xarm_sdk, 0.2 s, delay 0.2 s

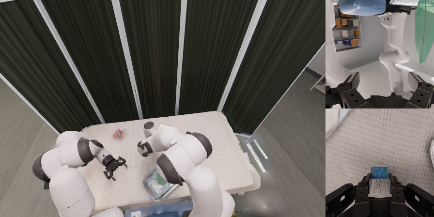R 492 -13 66, 2 -4 -100, -98 -21 -1, 30. L 283 205 189, -69 -71 12, 72 -70 0, 85. Camera -50 -62 1107, 68 -4 -73, -10 -99 -4
right.set_servo_cartesian([491.7, -12.6, 66.5, -179.5, -2.2, -78.2])
right.set_gripper_position(303)
left.set_servo_cartesian([282.5, 205.2, 189.2, 0.8, 83.3, -133.3])
left.set_gripper_position(845)

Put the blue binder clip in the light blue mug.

right.set_servo_cartesian([523.5, -55.4, 86.2, -178.3, -9.5, -75.0])
right.set_gripper_position(0)
left.set_servo_cartesian([282.5, 205.1, 189.3, 0.9, 83.3, -133.3])
left.set_gripper_position(850)
